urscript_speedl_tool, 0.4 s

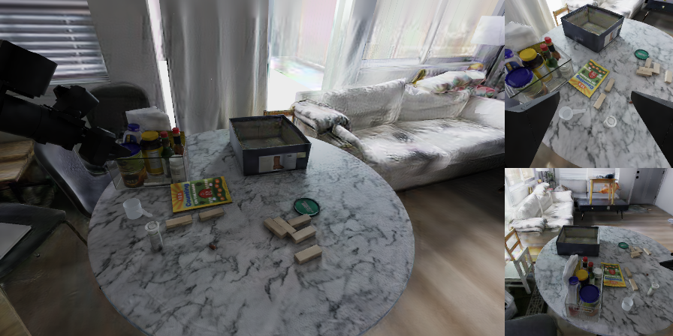R -293 264 468, 45 64 63, 81 0 -58, 86. Camera 561, 2 56 83, 100 -3 0

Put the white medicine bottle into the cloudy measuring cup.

speedl(in_tool([-0.035, 0.015, 0.026, 0.00, -0.03, 0.00]), a=5)
rq_move(15)
